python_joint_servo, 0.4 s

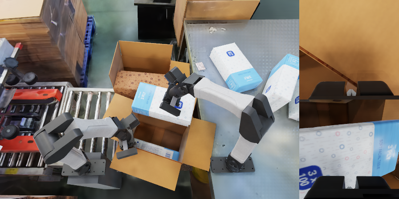R joints 43 104 82 -45 -5 -115, 347 -66 436, 23 32 -92, 32 87 38, 0. L joints -53 91 35 -26 10 114, 164 144 286, -6 -21 -98, -21 96 -20, 0. Camera -122 46 1212, 48 -1 -88, -2 -100 0
right.servo_j([0.745, 1.823, 1.436, -0.786, -0.080, -2.002])
right.gripper.move(0.000)
left.servo_j([-0.932, 1.587, 0.615, -0.462, 0.181, 1.989])
left.gripper.move(0.000)

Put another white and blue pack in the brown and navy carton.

right.servo_j([0.752, 1.830, 1.429, -0.772, -0.073, -2.022])
left.servo_j([-0.935, 1.603, 0.608, -0.448, 0.176, 1.987])
